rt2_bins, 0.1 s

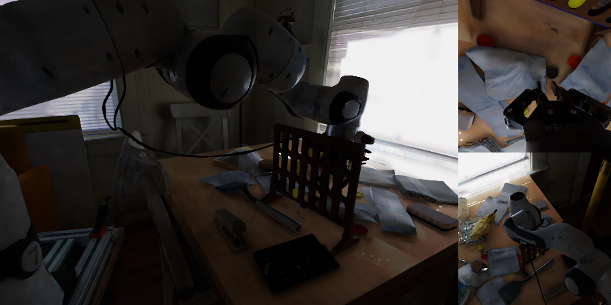R 696 330 27, -11 2 -99, -59 80 8, 33. Camera 277 -326 392, 16 94 -31, 99 -16 0

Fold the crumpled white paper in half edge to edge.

0 128 128 127 128 128 128 169
